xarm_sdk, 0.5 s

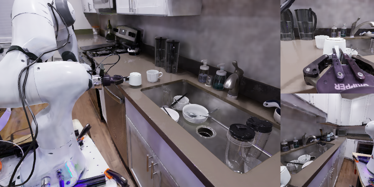R 506 382 61, 92 -39 0, -39 -92 1, 14. Camera -16 -494 471, 52 72 -46, 81 -59 -2
arm.set_servo_cartesian([505.7, 381.7, 61.3, 102.0, -89.4, 54.8])
arm.set_gripper_position(132)

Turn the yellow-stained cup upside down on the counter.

arm.set_servo_cartesian([509.6, 390.3, 41.7, 0.9, -84.9, 156.5])
arm.set_gripper_position(0)
